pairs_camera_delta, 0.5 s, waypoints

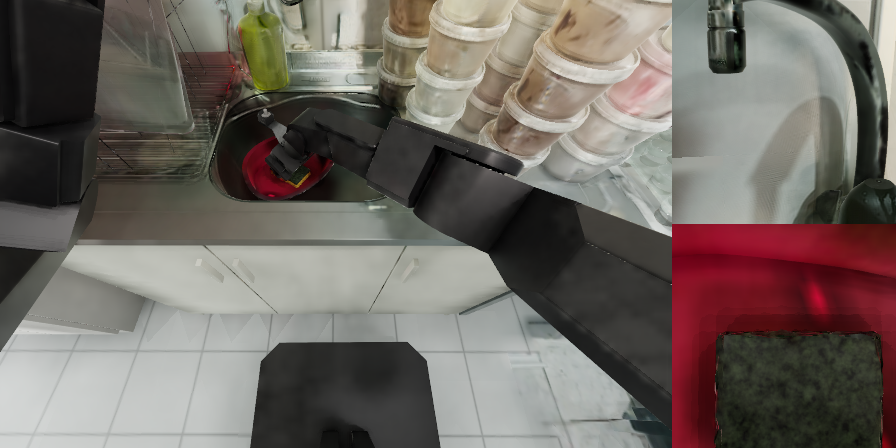R -124 -154 648, -40 19 90, 57 -71 40, 78. L -179 -408 191, 14 -94 29, 99 13 -8, 69. Base. Camera 398, 0 -49 -87

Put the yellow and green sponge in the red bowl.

R: position x=+56 y=-33 z=-125 rotation rx=+2.5 ry=-1.0 rz=+2.8 grip=+2 | L: position x=+0 y=+0 z=+0 rotation rx=+0.0 ry=+0.0 rz=+0.0 grip=+1 | base forward=+0 left=+0 turn_left=+0.0
